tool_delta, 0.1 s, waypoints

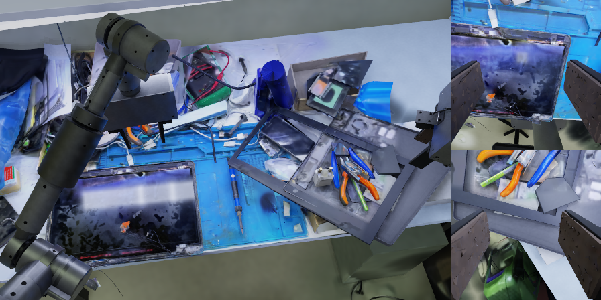R 368 687 401, -14 99 4, 37 1 93, 51. L -166 747 464, 0 100 -1, 98 0 22, 62. Camera 912, 0 86 50, 100 0 0

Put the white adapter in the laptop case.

done
